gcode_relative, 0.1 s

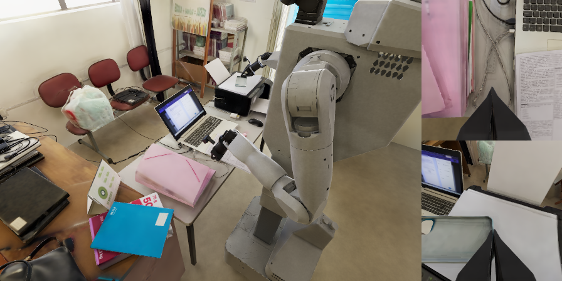R 596 -618 248, 68 31 -67, 41 -91 -2, 3. L 385 82 81, 45 5 -89, 10 -99 0, 0. Camera -76 785 939, 42 -62 -66, -82 -57 1

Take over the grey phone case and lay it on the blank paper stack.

T1 G91 G1 X0.7 Y-7.4 Z-0.8 A0.1 B0.1 C-0.7 S0.0
